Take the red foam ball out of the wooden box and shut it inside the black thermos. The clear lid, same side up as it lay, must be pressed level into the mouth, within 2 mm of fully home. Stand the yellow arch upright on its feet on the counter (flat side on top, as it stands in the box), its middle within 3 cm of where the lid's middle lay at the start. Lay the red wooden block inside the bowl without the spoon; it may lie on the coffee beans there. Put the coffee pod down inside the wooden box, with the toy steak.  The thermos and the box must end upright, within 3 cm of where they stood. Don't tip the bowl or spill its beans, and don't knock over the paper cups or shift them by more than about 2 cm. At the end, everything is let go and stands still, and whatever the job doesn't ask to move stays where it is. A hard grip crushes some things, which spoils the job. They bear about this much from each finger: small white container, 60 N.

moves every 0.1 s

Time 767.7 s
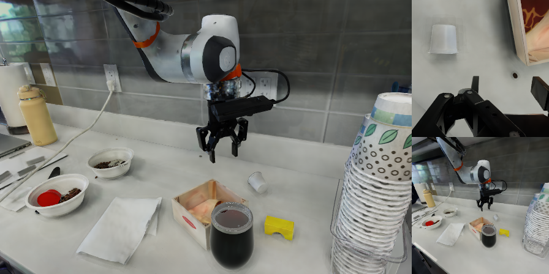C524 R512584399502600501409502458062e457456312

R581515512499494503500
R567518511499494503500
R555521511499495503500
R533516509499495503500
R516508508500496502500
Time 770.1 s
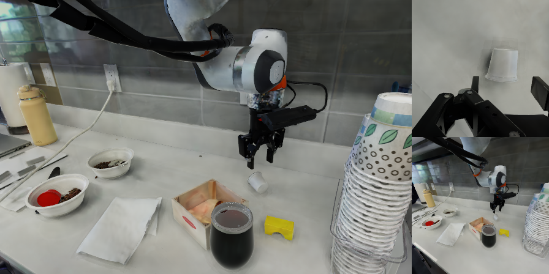C524 R534592401499600501411499454062e472469318

R500542492501506498500
R499546494500505499500
R500546496499504499500
R502533498499503498500
R504520500499502497500
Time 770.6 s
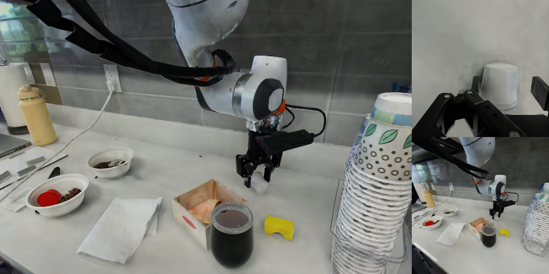C524 R532605399496600500410496456062e475473320

R506509502500502496500
R507503503500502495500
R507502503500502495460
R507503502499502496460
R505503501499502496460
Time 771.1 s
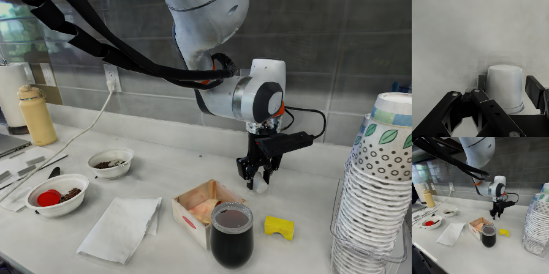C524 R533606399498600500410498457044e475474320

R503503501499501498460
R502502501500501499460
R501503500500500500464
R498491496499500501464
R495480493497500502464
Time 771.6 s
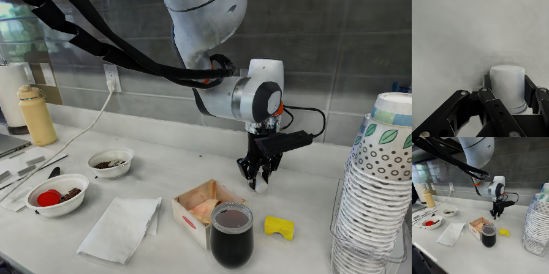C524 R533606399499600500409499458036e474473320

R491456490498506502490
R487434488499513501490
R467434476500519500490
R446444463501523501490
R425465448500523502490
